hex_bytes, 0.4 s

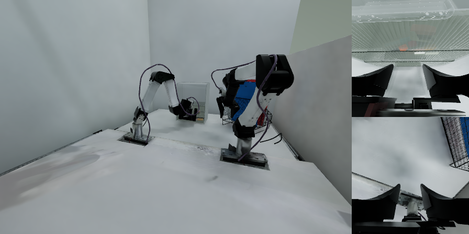R 309 246 839, -3 89 46, 100 0 6, 59. L 111 357 1132, 36 30 88, 92 2 -38, 88. Camera 399, 0 29 96, 100 0 0

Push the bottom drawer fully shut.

8008008008008008005688167F86C680080080006A
